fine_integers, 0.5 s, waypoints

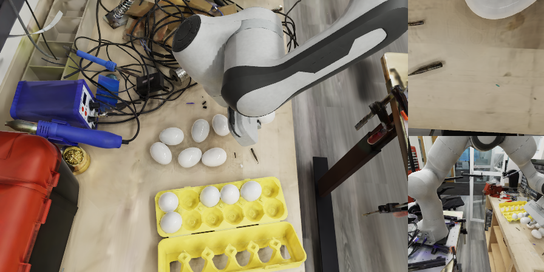R 565 1 114, -54 0 -84, 4 -100 -3, 43. Camera 666 364 711, 2 -45 -89, -100 -6 1
56531,75,11381,-30004,-731,8796,4276

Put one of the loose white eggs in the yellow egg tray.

65123,12463,12794,-30108,-4935,-4809,3937
